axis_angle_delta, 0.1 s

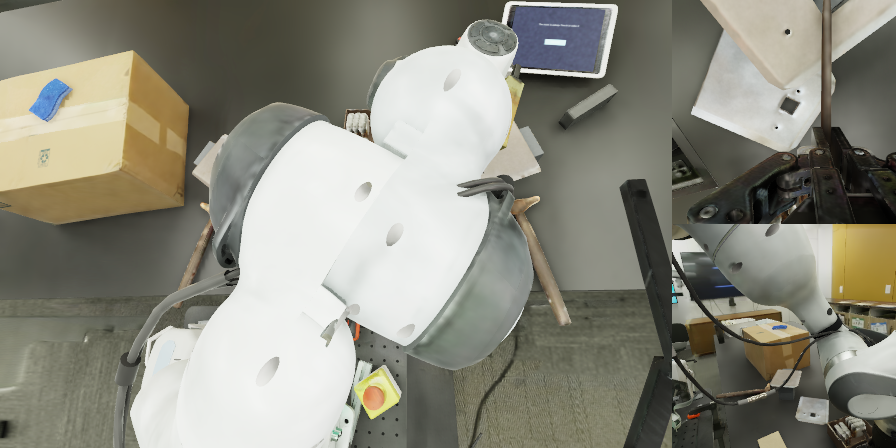R 568 -277 166, 7 13 -99, -95 32 -2, 10. Camera 147 -203 954, 28 20 -94, 3 -98 -20

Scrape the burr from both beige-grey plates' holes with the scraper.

position: -0.1 0.0 0.0; rotation: 0.53 -0.23 -0.82 1.1; gripper: 0.0
